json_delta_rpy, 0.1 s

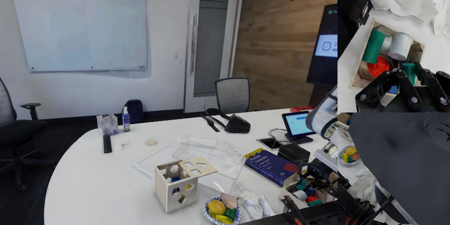R 335 -153 81, 16 44 -88, 84 41 35, 28. Camera -147 609 661, 90 -28 -35, -29 -96 3

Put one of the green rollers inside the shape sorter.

{"arm": {"position": {"x": 1.7, "y": 3.7, "z": 13.4}, "rotation": {"roll": -1.4, "pitch": 0.5, "yaw": 0.0}, "grip": 0.00}}
